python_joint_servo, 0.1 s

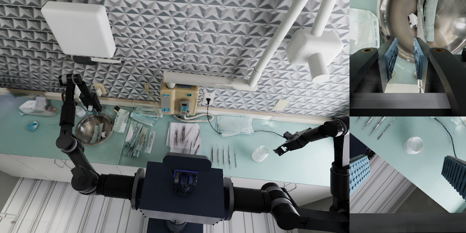R joints 52 0 -108 103 125 -20, 292 -491 402, 27 -1 -96, 64 -74 19, 84. L joints -7 44 -31 92 -96 11, 544 631 158, 1 0 -100, -6 100 0, 21. Camera -196 30 1298, 56 4 -83, 10 -100 2
right.servo_j([0.912, -0.003, -1.887, 1.792, 2.175, -0.351])
right.gripper.move(0.084)
left.servo_j([-0.116, 0.766, -0.541, 1.598, -1.675, 0.200])
left.gripper.move(0.021)

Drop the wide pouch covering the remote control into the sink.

left.servo_j([-0.018, 0.895, -0.466, 1.582, -1.579, 0.140])
left.gripper.move(0.023)
